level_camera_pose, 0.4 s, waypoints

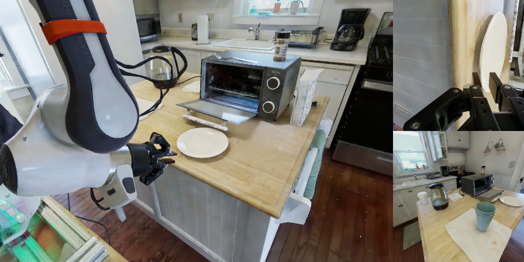R -86 356 435, 52 52 68, 31 -86 41, 18. Camera 404, -2 53 85, 100 4 0
R478589359552552568531414541018

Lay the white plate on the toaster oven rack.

R484597367552552568532415541018
